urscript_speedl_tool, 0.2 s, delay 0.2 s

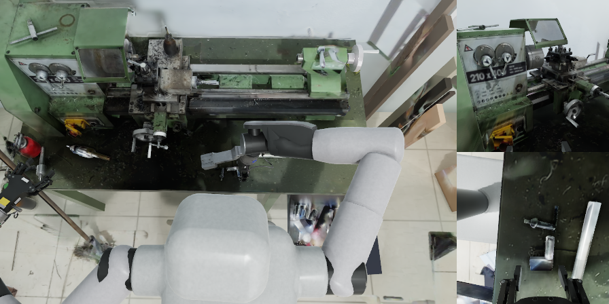R 33 1096 305, -11 99 -2, -11 1 99, 51. L -539 885 250, 47 25 85, 88 0 -48, 70. Camera 1133, -1 95 32, 100 1 0

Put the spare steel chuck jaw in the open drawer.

speedl(in_tool([-0.002, 0.003, 0.041, 0.00, 0.00, 0.00]), a=5) # right
rq_move(68) # right
speedl(in_tool([0.000, 0.000, 0.000, 0.00, 0.00, 0.00]), a=5) # left
rq_move(0) # left
